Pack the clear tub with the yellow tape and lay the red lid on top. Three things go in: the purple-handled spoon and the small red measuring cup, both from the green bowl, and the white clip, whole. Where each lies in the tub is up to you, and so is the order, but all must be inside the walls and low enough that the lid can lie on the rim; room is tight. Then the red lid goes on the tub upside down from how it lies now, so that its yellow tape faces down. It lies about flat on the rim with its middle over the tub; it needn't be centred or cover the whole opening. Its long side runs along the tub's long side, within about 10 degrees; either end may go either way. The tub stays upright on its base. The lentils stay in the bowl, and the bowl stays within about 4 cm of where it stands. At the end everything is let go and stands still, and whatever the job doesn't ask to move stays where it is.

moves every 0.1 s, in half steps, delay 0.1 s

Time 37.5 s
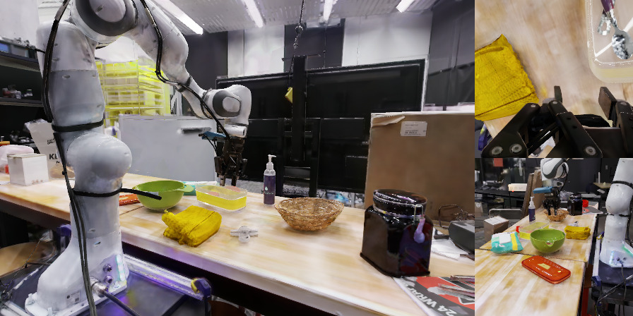C508 R491559467487599492578515560052e416440404

R525496418501532487500
R526496413501536487500
R525496424499530488500
R525496418499532488500
R526494413499536488500
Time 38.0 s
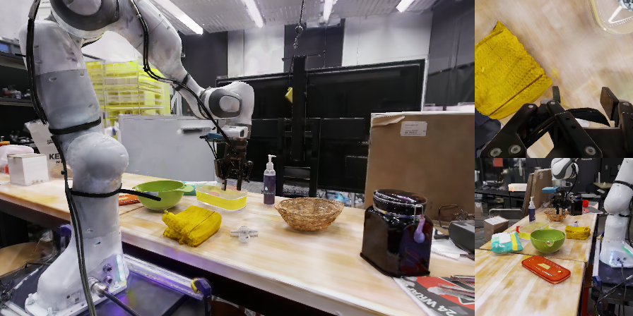C508 R495559451490599496591511540052e410440397

R525494424499532488500
R527496417499532488500
R528498413501536487500
R526500422499530488500
R526514420499530488500
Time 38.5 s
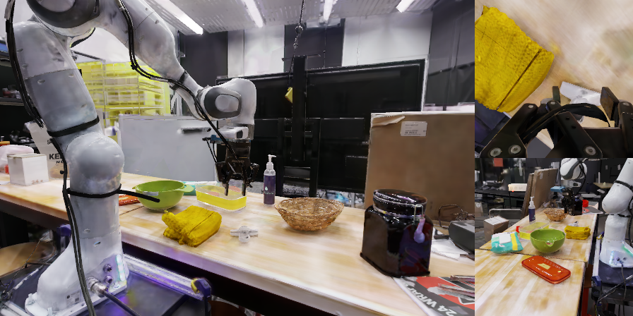C508 R498559438493600499598507521052e405441393

R525524424499530488500
R526530428498528490500
R523524441498522492500
R522524454496516493500
R522524464496512493500
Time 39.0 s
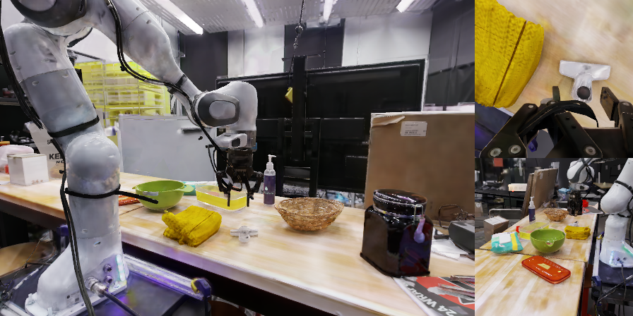C508 R500564428497600501600503504052e403441391

R521526468497510495500
R521526470495508495500
R521524470495506495500
R522522472495504495500
R522520474495504497500
